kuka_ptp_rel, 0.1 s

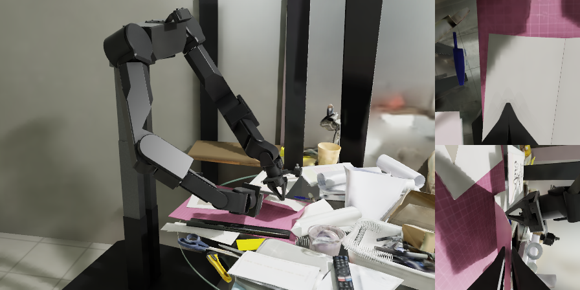R joints -29 28 56 -50 60 -23 -53, 549 -117 74, 15 93 -34, 5 33 94, 7. L joints 34 -4 -64 59 48 43 -49, 589 28 18, 34 -3 -94, -8 -100 1, 0. Torso joints 20. Base. Camera 984 -1554 813, -36 87 -34, 92 38 0

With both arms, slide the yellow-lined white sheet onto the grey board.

R: GRIP(0.0)
